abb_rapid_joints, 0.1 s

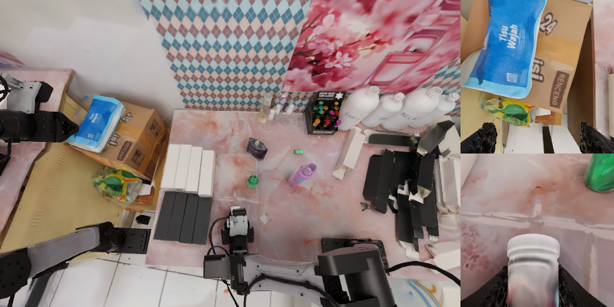R joints 96 125 77 -40 55 89, 97 -7 15, 81 9 -58, 11 -99 1, 34. L joints 12 77 99 -85 6 11, 273 441 301, 46 -1 -89, -1 -100 0, 59. Camera 50 -2 712, 37 3 -93, 4 -100 -2
T_ROB_R: MoveAbsJ [96.0,125.0,76.7,-40.4,54.5,88.5], vmax, fine, tool0;
T_ROB_R: g_MoveTo 33.7;
T_ROB_L: MoveAbsJ [11.8,76.9,98.8,-84.9,6.1,10.8], vmax, fine, tool0;
T_ROB_L: g_MoveTo 58.9;

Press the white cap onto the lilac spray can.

T_ROB_R: MoveAbsJ [96.0,124.6,76.4,-40.2,54.6,88.5], vmax, fine, tool0;
T_ROB_R: g_MoveTo 0.0;
T_ROB_L: g_MoveTo 60.4;
